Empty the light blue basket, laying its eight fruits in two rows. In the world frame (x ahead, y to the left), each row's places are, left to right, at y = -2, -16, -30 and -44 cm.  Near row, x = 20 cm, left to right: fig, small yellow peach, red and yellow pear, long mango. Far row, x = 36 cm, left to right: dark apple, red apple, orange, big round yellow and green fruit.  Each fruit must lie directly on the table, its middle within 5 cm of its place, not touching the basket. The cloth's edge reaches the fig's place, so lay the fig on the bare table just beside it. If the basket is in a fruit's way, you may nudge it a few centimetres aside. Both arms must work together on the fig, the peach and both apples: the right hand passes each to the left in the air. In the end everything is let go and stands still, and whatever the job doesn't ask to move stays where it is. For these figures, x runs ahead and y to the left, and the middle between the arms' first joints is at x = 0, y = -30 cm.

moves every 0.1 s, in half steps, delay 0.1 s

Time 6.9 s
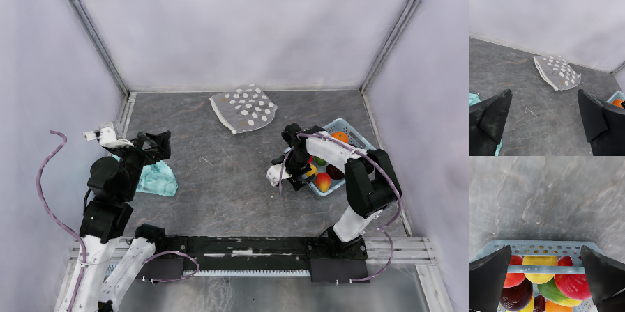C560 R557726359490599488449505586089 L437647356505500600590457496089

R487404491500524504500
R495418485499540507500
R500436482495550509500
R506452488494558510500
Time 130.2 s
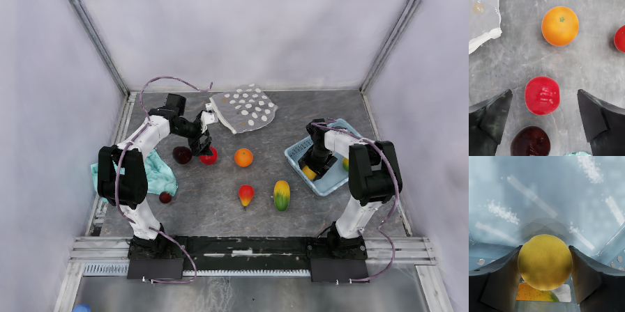C560 R571735364507600506568500426056 L477705390576562518525498403089

R506416513506498504500 L522490476499498485500
R509406509507494506500 L527480472502500481500
R512404506505492506500 L530472470503500479500
R511396508510482515500 L536468468503500474500
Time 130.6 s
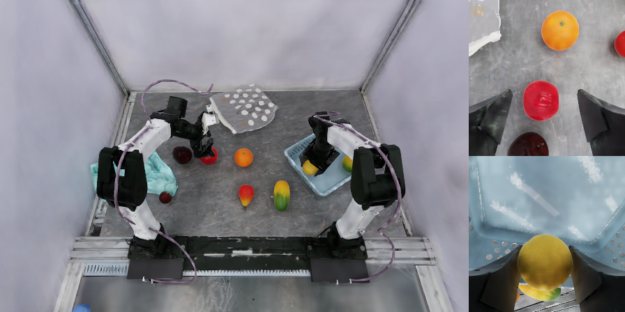C560 R571726366505600508568502427056 L478706389578559520526498403089

R507394506511472524500 L538468469504500471500
R504422500510474522500 L529474473502500477500
R487420500512470525500 L533472471503500474500
R470420501515464528500 L535470472505500473500
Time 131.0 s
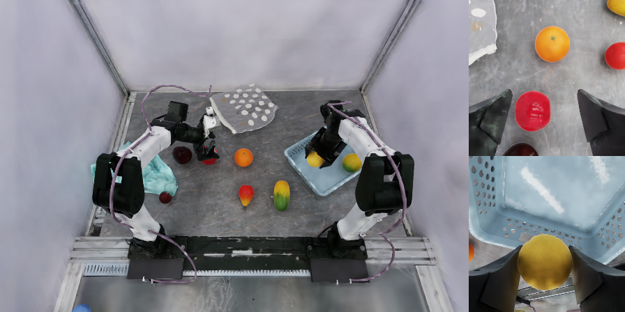C560 R572713367496599513573512432056 L482704387583552522527498404089

R443420507518460533500 L539470466503500470500
R426422513523458535500 L543466464505500469500
R442442508517468527500 L531468477505500473500
R430458507518468529500 L531468477505500473500
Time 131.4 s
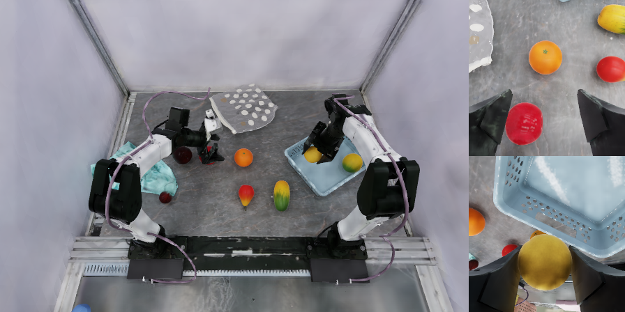C560 R566705368480597516579526444056 L487702383587543523528497404089

R418464508522466532500 L532466478505500473500
R432468510519472526500 L526474476505500478500
R421470515525468530500 L529470473505500478500
R416474515526466532500 L530468475506500475500
